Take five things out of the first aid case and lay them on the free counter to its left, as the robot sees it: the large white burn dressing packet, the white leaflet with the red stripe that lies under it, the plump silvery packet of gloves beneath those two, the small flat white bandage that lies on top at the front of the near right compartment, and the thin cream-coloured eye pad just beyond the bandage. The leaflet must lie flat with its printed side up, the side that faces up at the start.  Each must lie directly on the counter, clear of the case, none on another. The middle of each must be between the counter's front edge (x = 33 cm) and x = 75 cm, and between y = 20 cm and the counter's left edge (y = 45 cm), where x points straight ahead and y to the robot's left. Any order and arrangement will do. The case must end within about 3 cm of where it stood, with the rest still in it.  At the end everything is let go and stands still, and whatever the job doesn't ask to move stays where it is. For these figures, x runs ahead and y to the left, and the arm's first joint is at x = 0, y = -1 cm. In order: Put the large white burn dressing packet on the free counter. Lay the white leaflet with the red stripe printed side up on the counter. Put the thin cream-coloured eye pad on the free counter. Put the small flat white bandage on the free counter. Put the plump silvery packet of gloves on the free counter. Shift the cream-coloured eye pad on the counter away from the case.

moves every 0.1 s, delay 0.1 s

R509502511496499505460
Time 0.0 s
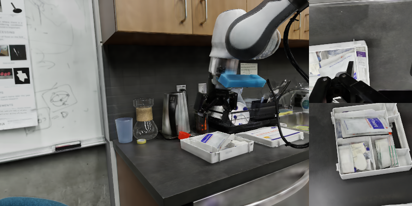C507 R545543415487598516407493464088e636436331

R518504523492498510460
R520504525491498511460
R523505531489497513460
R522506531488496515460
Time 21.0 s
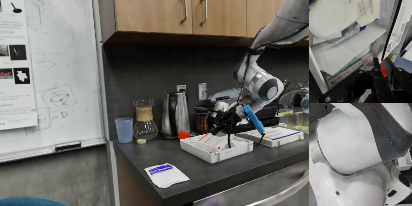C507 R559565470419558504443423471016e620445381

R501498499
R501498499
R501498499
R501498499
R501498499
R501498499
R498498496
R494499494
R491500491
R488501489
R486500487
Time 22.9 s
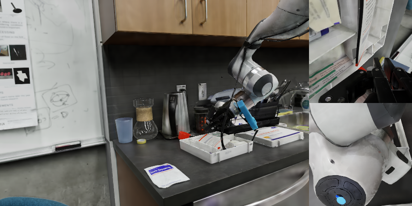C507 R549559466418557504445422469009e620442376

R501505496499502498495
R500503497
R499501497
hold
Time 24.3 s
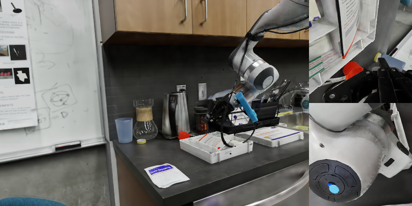C507 R549551466418557506444422472000e623440371

R505494497
R505504497499498497500
R505507498499497497500
R504505499499498498500
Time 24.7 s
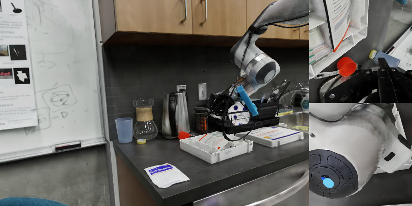C507 R550545465418557506444423471000e625438367

R502502501
hold
hold
R498500501
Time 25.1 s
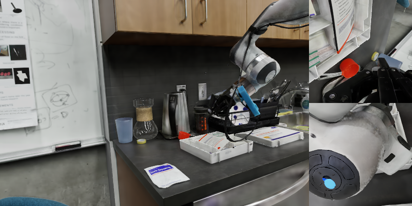C507 R551546465419559505442424471000e625438367

R498500502
R498500502
R498499502
R498499502
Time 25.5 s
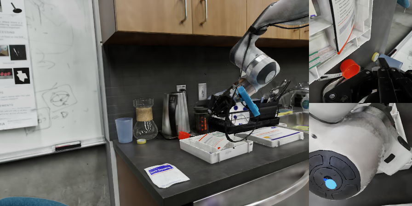C507 R551546465419559504442423471000e625438368

R499499502
hold
hold
hold
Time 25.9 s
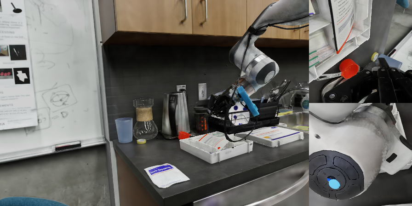C507 R550546465419559504443423471000e625439368

hold
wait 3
R508511504500500500516
R516522508500500500516
R518527509500499500514
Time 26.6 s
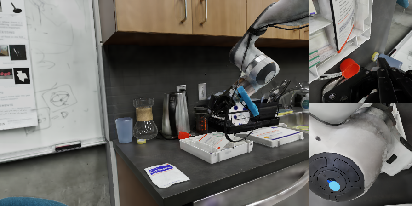C507 R551547466419559504443423472006e625439369

R518531510501499500505
R513529510
R508526509
R504520508
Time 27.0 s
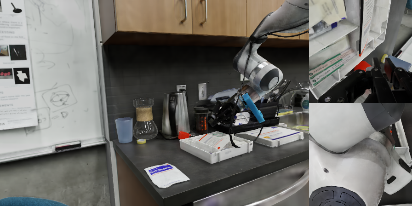C507 R557555467420560503442423472016e623441374

R501516507503499502500
R499513505503500502500
R498511504503500502500
R497510504
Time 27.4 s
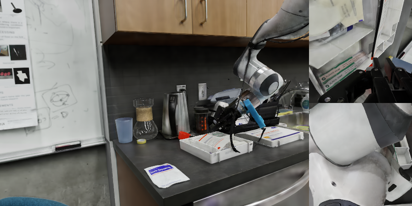C507 R558561468420560502442423472016e622443378

R497509503
R497509503
R497508503
R497506503
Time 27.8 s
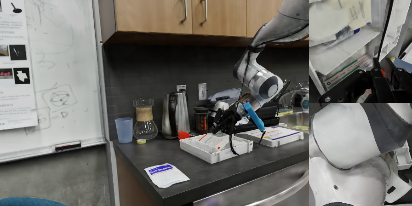C507 R558563468420560502442423472016e621444380

R497503503
R497501503
R497499503
R497499503
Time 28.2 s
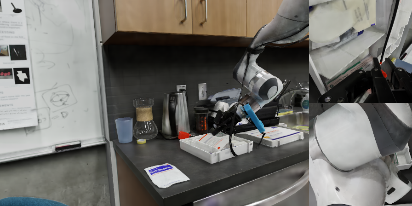C507 R558565468420559502442423471016e620444381

R497500502
R498500501
hold
hold
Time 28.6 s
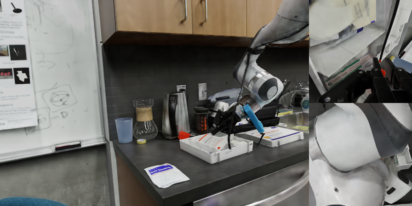C507 R558565469419558504443423470016e620445381

hold
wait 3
R498502499
R494503497
R491503495
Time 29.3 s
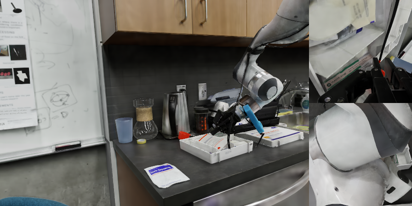C507 R557565469419558504444423470016e620445381

R491503494
R493503495
R494501495
R494500495
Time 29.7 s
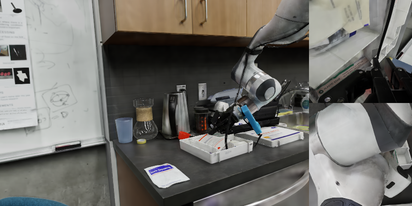C507 R554565468418557503445422470016e619445381

R494498494
R495498495
R497498495
R498498496
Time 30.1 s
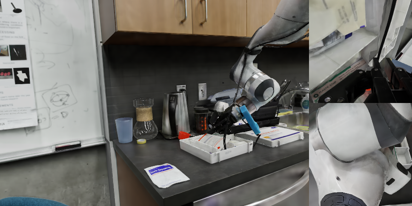C507 R553565467418557503445422470016e619445381

R500498496
R500498496
R500498496
R500498496
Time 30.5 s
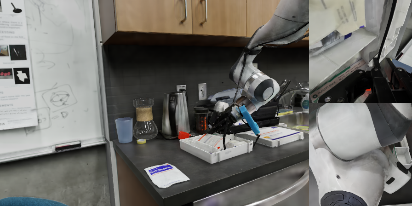C507 R552565467418558503444423470016e619445381

R501498496
R502498496
R503498497
R503499499
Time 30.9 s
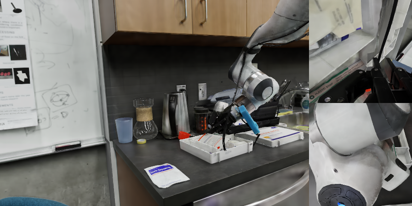C507 R552565466419558504443424469016e619444379

hold
hold
hold
hold
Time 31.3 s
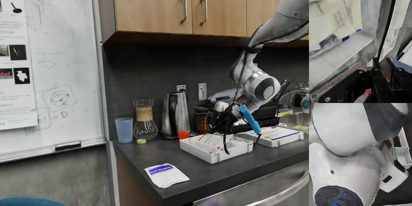C507 R553564466419559504443423470016e619444379

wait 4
R496497499
R493493497
R490489495
R488486495
R491488496
R496492497
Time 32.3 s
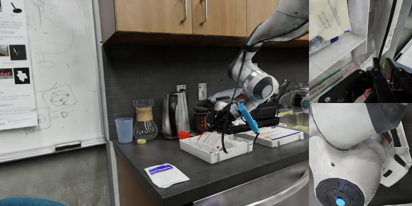C507 R550562465419558503444423470016e619443378

R499496498500500499484
R501499498500500499484
R502500498500500499486
R502500498500500499495
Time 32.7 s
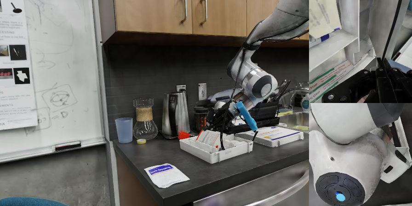C507 R549561465418558504444423471003e619443377

R501500497
R500499497
R500499498
R500499498
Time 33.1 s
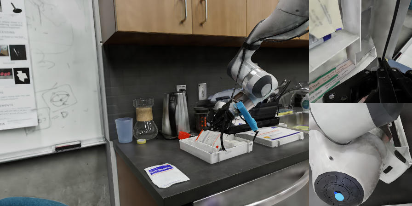C507 R549561465419558504443423471002e619443377

hold
hold
hold
hold
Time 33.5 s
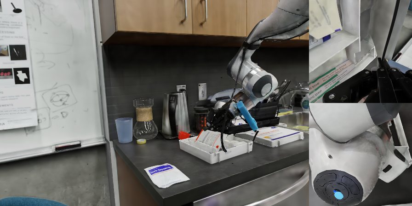C507 R549560464419558504443423471002e620442376

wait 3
R501486501
R502472501
R502458502
R502449502
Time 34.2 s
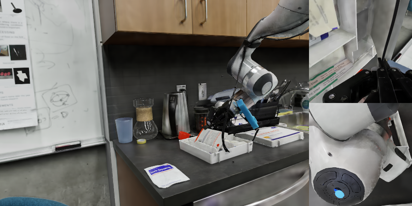C507 R549559464419559503443423471002e620442375

R501460501
R501475499
R501491498
R501501497
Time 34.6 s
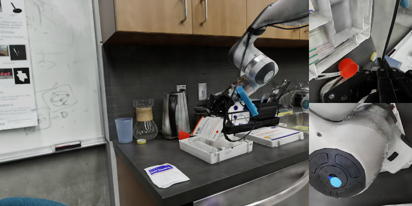C507 R549546466419559504443424470002e625439368

R500504498
R500503499
R499502501
hold
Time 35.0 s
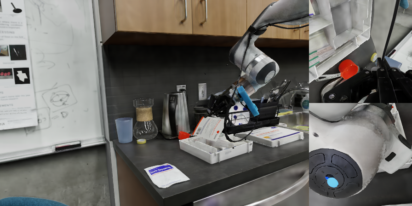C507 R550546464419559504443423471002e625438368

R499501502
R499501502
R500501502
R500501503
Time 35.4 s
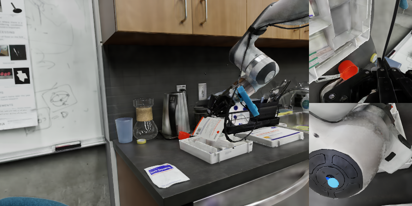C507 R550546464419559503443423471002e625439368

R500500503
R499500503
R498499502
R498499502
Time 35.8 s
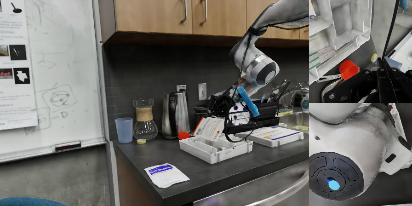C507 R550546464419558503443423471002e625439368

hold
hold
hold
hold
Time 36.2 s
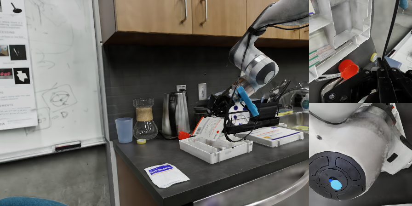C507 R550546465419558503443423471002e625439368

hold
R484501498500501500498
R470502498500502501498
R456503498500504501498
R461504500500505500498
R459505501500506500498
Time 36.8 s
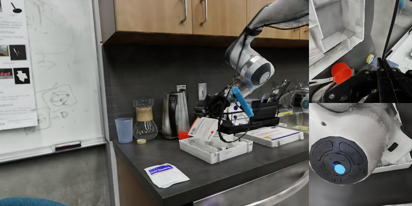C507 R542546463418557503445422471002e623439369

R459505502500507500498
R456504504500508500498
R464504504500507500498
R462504504499507500498
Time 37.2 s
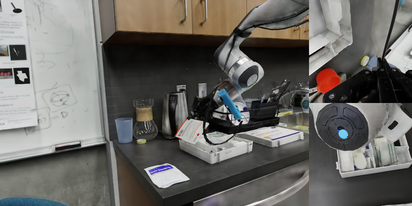C507 R530547462417556506445422472002e618440370

R461504504499507500498
R456504504499508500498
R464504504499507500498
R461504504499508500498
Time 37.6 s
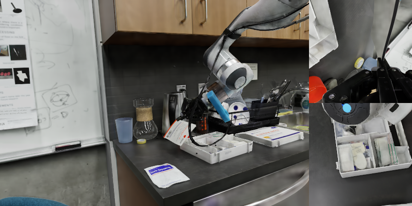C507 R518547462417555508445421473002e614442372

R460505504499508500498
R456504505499509500498
R464504504499507500498
R462508504499508500498
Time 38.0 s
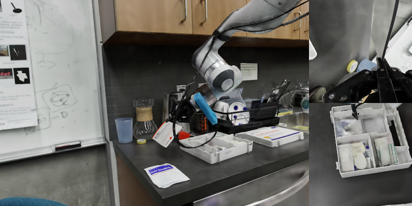C507 R506548461417554511445420475002e608445374

R461511505498509500498
R457514505499509500498
R467512505499508500498
R475523505500507500498
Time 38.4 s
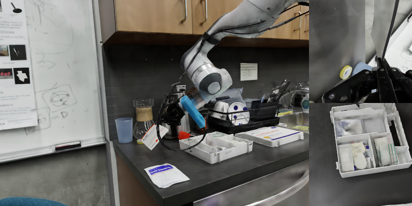C507 R494550460417553514445419479002e603448376

R483534506500508500498
R487542507500508500498
R492543506501507498498
R495540505501505496498
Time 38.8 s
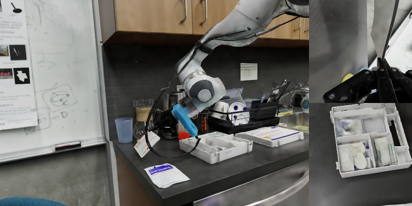C507 R488558460416552517446418482002e597453380

R500531506503504492514
R503524506504504488514
R507525505505504483513
R507525502505503482500
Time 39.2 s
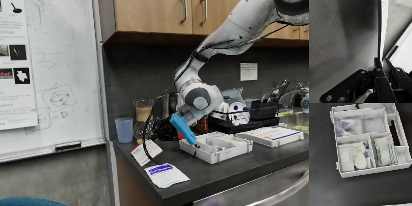C507 R488566461419555520442420482011e593457382

R505518502503503486500
R507510504502503489500
R511505506501504491500
R514502507501504492500
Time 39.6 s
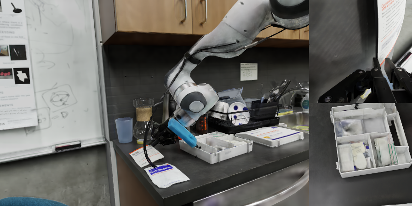C507 R489572461427565522432431478016e590459382

R514501507501504493500
R514500505501504493500
R515500504501504493500
R514500502501504494500
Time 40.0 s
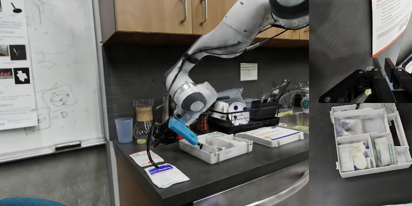C507 R491573462430568523428434477016e589459382

R512500500500503495500
R510500498500503496500
R509500498500503497500
R509499498500503497500
